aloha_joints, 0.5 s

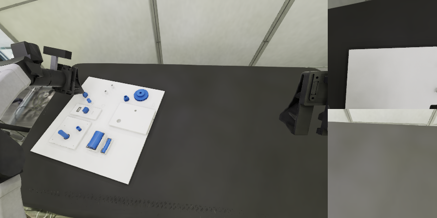R joints 1 71 72 -41 0 0, 338 -246 238, 76 1 -65, 2 -100 0, 73. L joints 20 145 130 -40 23 29, 575 407 53, 64 -19 -75, -29 -96 -1, 31. Camera 161 7 526, 57 8 -82, 4 -100 -6
[0.345, 2.523, 2.268, -0.694, 0.402, 0.510, 0.42, 0.013, 1.247, 1.250, -0.712, 0.003, -0.004, 0.99]

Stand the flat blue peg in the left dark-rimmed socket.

[0.325, 2.578, 2.298, -0.673, 0.373, 0.472, 0.42, 0.013, 1.247, 1.250, -0.712, 0.003, -0.004, 0.99]
